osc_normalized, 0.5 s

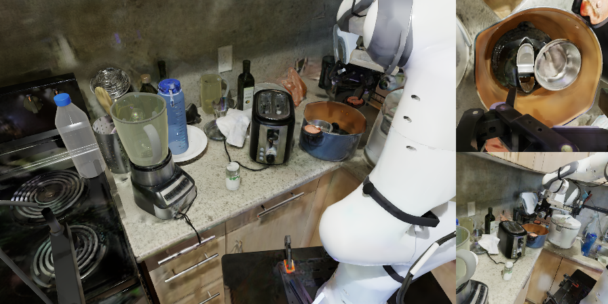R 569 -185 236, 6 16 -99, 37 91 17, 88. Camera -254 323 746, 75 -9 -66, -13 -99 0

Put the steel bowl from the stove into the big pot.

done
